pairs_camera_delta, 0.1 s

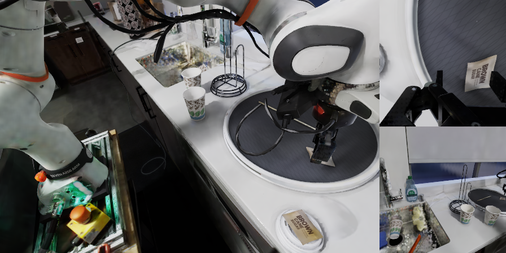R 317 60 462, 19 72 67, 47 -66 58, 61. Camera 676, -16 -72 -67

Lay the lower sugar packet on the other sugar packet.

position x=+14 y=-3 z=+8 rotation rx=+0.7 ry=+1.9 rz=+3.8 grip=+1
